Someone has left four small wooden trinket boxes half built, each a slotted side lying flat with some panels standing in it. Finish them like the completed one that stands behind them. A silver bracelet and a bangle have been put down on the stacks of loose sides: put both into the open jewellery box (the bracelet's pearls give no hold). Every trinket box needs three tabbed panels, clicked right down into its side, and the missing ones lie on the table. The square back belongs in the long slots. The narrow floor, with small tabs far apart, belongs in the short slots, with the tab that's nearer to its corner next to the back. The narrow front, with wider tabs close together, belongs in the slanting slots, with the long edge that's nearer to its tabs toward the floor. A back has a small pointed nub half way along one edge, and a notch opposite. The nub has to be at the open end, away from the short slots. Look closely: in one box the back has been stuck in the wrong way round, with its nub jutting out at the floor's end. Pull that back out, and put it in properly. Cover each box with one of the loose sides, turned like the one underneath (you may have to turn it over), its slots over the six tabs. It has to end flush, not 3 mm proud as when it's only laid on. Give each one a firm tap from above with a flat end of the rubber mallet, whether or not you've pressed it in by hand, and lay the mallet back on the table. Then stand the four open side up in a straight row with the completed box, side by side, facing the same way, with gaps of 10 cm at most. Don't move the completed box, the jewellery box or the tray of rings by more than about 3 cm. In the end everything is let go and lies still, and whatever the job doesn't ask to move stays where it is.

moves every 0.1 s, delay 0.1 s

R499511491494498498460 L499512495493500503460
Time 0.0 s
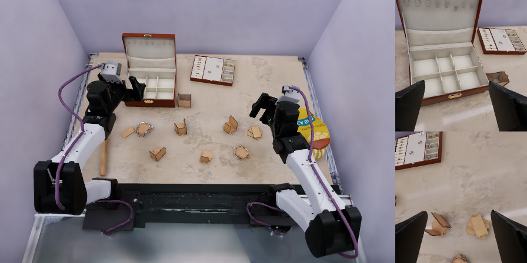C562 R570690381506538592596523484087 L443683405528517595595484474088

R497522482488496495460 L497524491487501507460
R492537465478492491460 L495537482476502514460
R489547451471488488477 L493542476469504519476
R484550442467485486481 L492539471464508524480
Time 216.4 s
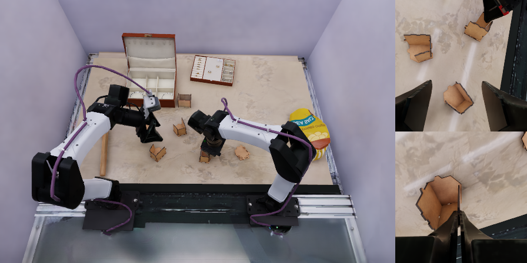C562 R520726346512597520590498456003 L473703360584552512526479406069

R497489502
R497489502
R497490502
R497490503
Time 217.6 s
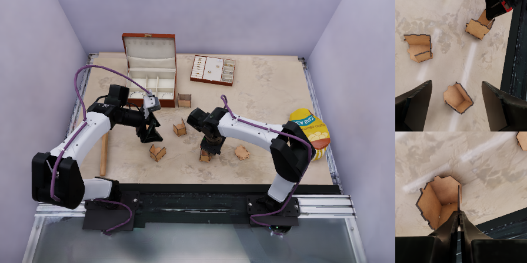C562 R520723346513597519589497455003 L473703360584552512526479406069

R500502501
R500505501501500501499
R500508501
R500511501
R501512500
R502513499
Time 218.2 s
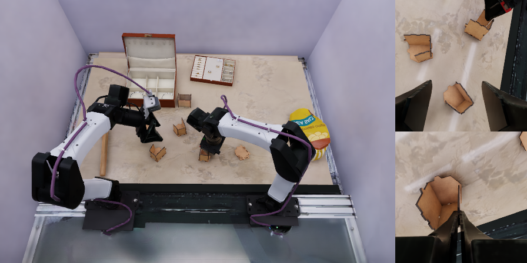C562 R519724347512597520589498455003 L473703360584552512526479406069

R502511498
R502510498
R502509498
R503509498
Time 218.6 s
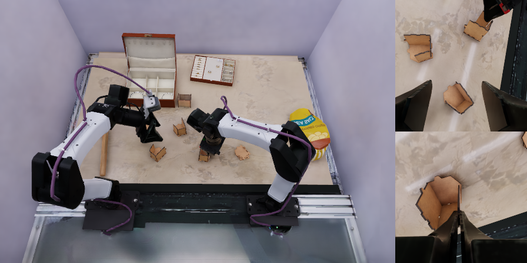C562 R519724347511597520589499455002 L473703360584552512526479406069

R503509498
R503509498
R503507498
R501504499
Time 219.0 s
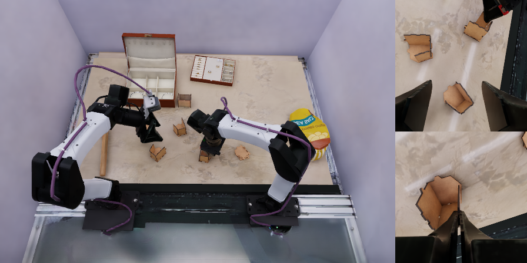C562 R520726346512597520589498455002 L473703360584552512526479406069

hold
R501502499
R502502499
R502502499
R502501499500500500514
R502501499500500500513
R502501499500500500511
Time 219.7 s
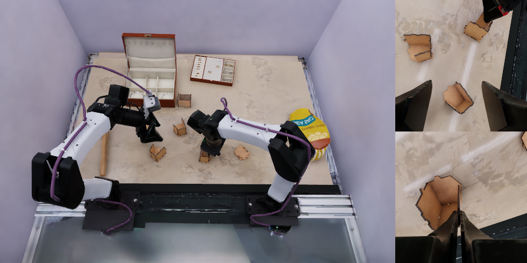C562 R520727346512597519589498455008 L473703360584552512526479406069

R499498501
R498497501
R498497501
R499497501
R501497500500500500500
R503491499499500499500
R504485497498499498500
R504476497
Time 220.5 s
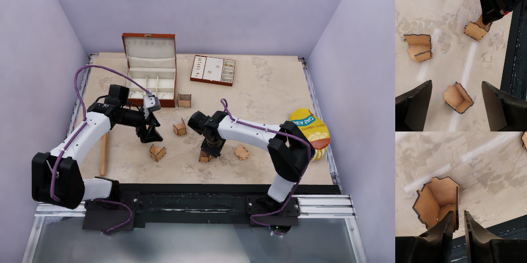C562 R520727346513597519589497455014 L473703360584552512526479406069

R502469498
R500470500500499501500
R500473499
R500477499501499502500
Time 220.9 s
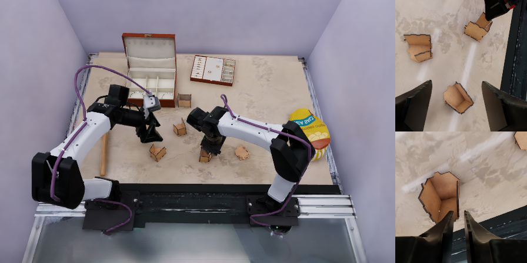C562 R520722346514597518589496455014 L473703360584552512526479406069

R499479501
R499483501
R499485500
R500487500
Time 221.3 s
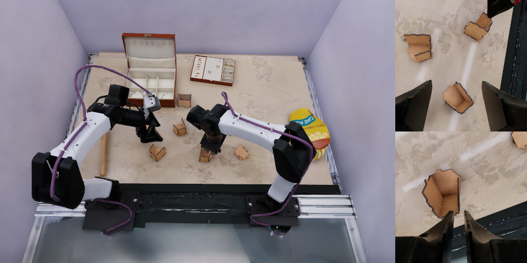C562 R520719346513597518589496455014 L473703360584552512526479406069

R500488499
R499488500
R499488500
R499489500
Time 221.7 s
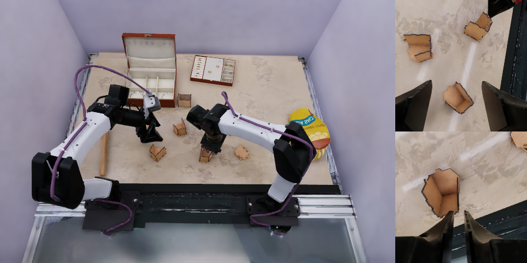C562 R520719346513597518589496455014 L473703360584552512526479406069

R500493500
R500497499
hold
hold
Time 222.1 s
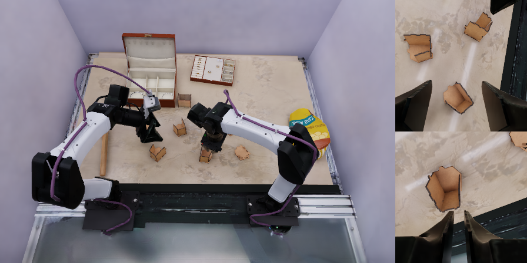C562 R520716346512597520589498455014 L473703360584552512526479406069

R500502500
R499502500
R499502500
R499502500
